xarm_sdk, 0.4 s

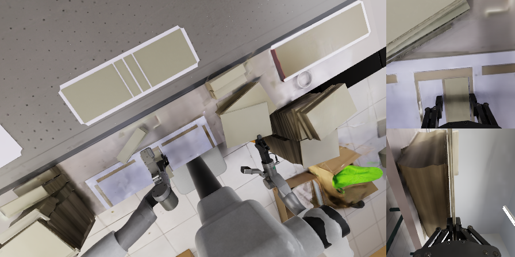R 163 -320 73, 100 -9 0, 0 1 100, 4. L 284 147 14, 23 -1 -97, 1 -100 1, 45. Camera 522 8 810, -23 -9 -97, -44 -88 19
right.set_servo_cartesian([162.7, -319.9, 72.9, 90.1, 0.3, 85.1])
right.set_gripper_position(49)
left.set_servo_cartesian([283.8, 147.0, 13.7, 179.5, -13.1, 0.5])
left.set_gripper_position(529)

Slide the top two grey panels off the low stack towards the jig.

right.set_servo_cartesian([160.1, -303.6, 74.3, 89.7, -0.3, 75.5])
right.set_gripper_position(0)
left.set_servo_cartesian([292.4, 153.3, 50.6, 177.0, -13.3, -5.7])
left.set_gripper_position(524)
